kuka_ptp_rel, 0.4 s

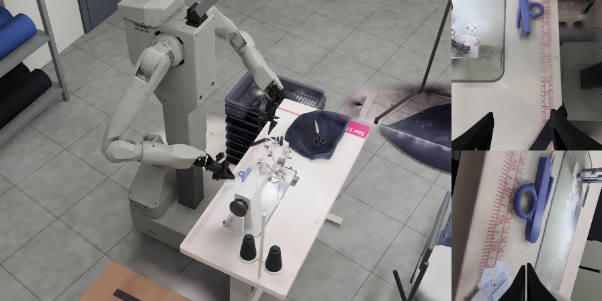R joints 15 -48 41 108 55 -18 10, 368 -156 37, 70 35 -62, 57 24 78, 2. L joints 6 46 -35 -110 -7 28 62, 408 117 146, 1 -57 -82, -100 0 -1, 50. Torso joints -170. Base. Camera 1236 -1839 2166, -33 61 -72, 88 48 0

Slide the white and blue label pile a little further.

R: PTP_REL {A1 0.61, A2 -0.56, A3 -0.44, A4 0.34, A5 -0.56, A6 -0.58, A7 0.56}
R: GRIP(0.0)
L: GRIP(50.8)
